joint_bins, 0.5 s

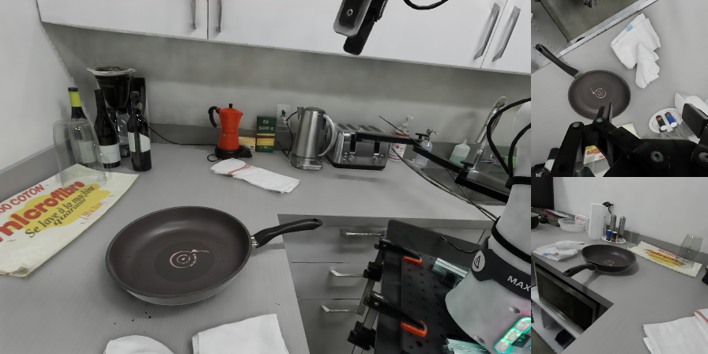R joints 8 -52 11 -147 12 109 14, 315 149 480, 21 12 -97, -2 99 12, 88. Camera 270 465 463, 32 -85 -41, -92 -39 9

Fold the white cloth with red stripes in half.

110 129 114 116 124 141 130 255
